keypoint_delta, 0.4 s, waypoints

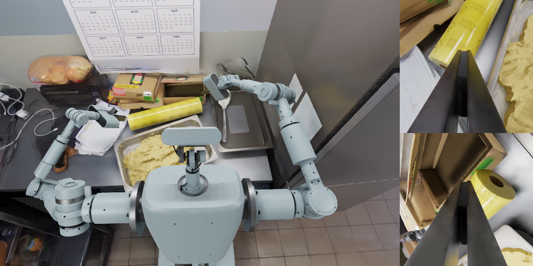R 31 1093 965, -49 77 41, 59 64 -49, 0. L -423 1088 765, 46 76 46, 70 0 -71, 0. Camera 1271, 1 85 53, 100 -1 0

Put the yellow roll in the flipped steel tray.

R507546506492495496492495497 L469535525502502497503502498
